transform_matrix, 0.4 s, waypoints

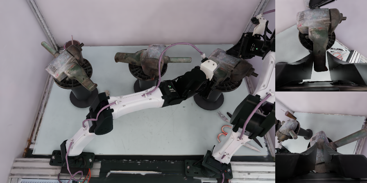R 432 -373 312, 71 53 -46, 40 -84 -37, 24. L 301 -281 247, 63 -71 -31, -71 -69 13, 47. Camera -192 -49 967, 52 8 -85, 8 -100 -4
right matrix: 0.586 0.396 0.707 0.432 -0.077 -0.842 0.534 -0.373 0.807 -0.367 -0.463 0.312; gripper: 0.024
left matrix: 0.304 -0.713 0.632 0.301 -0.143 -0.690 -0.709 -0.281 0.942 0.125 -0.312 0.247; gripper: 0.047

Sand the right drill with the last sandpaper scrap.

right matrix: 0.611 0.409 0.678 0.450 -0.068 -0.826 0.560 -0.356 0.789 -0.388 -0.477 0.298; gripper: 0.000
left matrix: 0.310 -0.710 0.632 0.303 -0.149 -0.693 -0.705 -0.279 0.939 0.125 -0.320 0.247; gripper: 0.001
